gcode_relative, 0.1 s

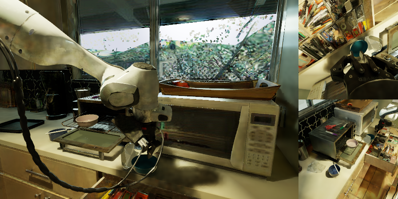R 551 -306 117, 26 14 -96, 36 90 23, 33. Camera 32 -610 437, 86 48 -18, 49 -87 -1

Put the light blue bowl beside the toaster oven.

G91 G1 X0.0 Y0.0 Z0.0 A0.0 B-0.1 C0.1 S32.9
